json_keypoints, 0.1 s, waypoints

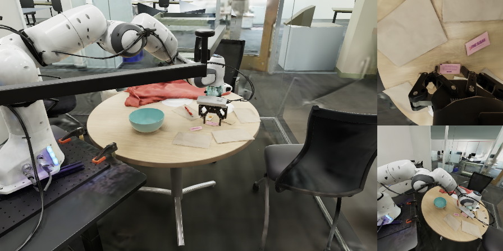R 718 -239 4, 1 0 -100, -32 95 0, 75. Camera -281 -802 632, 71 51 -49, 58 -82 0
{"arm": {"points": [717.1, -239.0, 124.1, 733.6, -283.9, 4.2, 702.8, -194.0, 3.9]}}

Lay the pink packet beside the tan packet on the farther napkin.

{"arm": {"points": [716.1, -239.5, 122.3, 728.2, -273.2, 2.2, 703.6, -205.3, 2.4]}}
